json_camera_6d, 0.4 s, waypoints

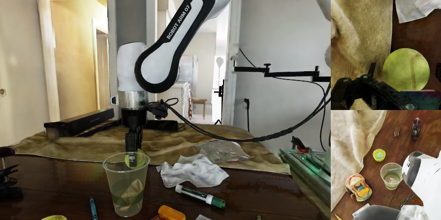R -92 156 596, 1 99 17, -2 17 -99, 88. Camera 283, 0 -99 -17
{"arm": {"position": [-0.092, 0.156, 0.596], "rotation": [1.000, -0.005, -0.021, -0.020, 0.169, -0.985], "gripper": 0.088}}

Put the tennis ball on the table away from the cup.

{"arm": {"position": [-0.093, 0.156, 0.597], "rotation": [1.000, -0.004, -0.019, -0.018, 0.169, -0.985], "gripper": 0.085}}
